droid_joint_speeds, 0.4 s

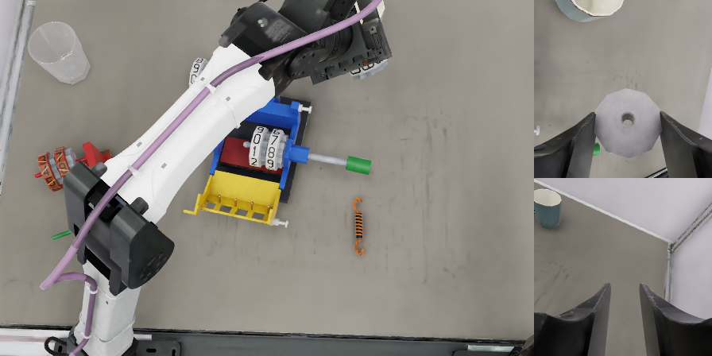R joints -43 33 48 -24 -55 -27, 236 -345 317, 97 21 -10, 23 -92 32, 31. L joints -39 123 123 -48 -3 -52, 418 -65 202, 54 -39 -74, 8 -86 51, 62. Camera 14 6 891, 31 8 -95, 3 -100 -7

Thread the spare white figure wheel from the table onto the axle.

[0.37, 0.34, -0.07, 0.17, -0.04, -0.11, 0.79, 0.19, -0.16, -0.16, -0.19, 0.15, -0.28, 0.78]
